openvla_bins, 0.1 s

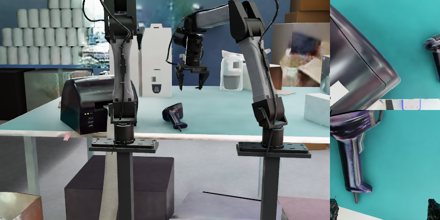R 99 -90 1432, -6 93 36, 98 -2 21, 75. L -142 -237 1390, 8 78 63, 99 1 -13, 94. Camera 369, -1 -98 -21

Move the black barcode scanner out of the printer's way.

120 128 129 129 129 128 201 128 128 128 128 128 128 255
